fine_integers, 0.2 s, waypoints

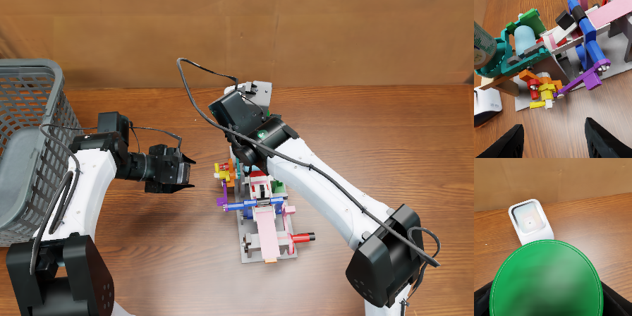R 468 -5 234, 75 -12 -65, -18 -98 -2, 67. L 349 147 194, 15 -79 -60, -93 9 -36, 48. Camera 20 36 866, 48 0 -88, -2 -100 -1
46787,-499,23403,27846,-2584,12946,6702,34943,14670,19427,15101,-19938,11271,4836

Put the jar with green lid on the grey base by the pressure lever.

46460,-651,21645,27835,-2538,12723,5656,34961,14654,19413,15080,-19927,11280,4819
